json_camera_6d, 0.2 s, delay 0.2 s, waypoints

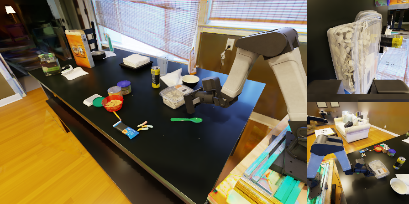R 219 -46 839, -49 -7 87, -28 -93 -24, 10. Camera 524, -5 -81 -58
{"arm": {"position": [0.219, -0.046, 0.839], "rotation": [-0.825, 0.357, -0.438, -0.278, -0.931, -0.235], "gripper": 0.010}}

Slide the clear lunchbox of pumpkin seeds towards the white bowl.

{"arm": {"position": [0.230, -0.049, 0.842], "rotation": [-0.850, 0.350, -0.394, -0.262, -0.929, -0.261], "gripper": 0.005}}
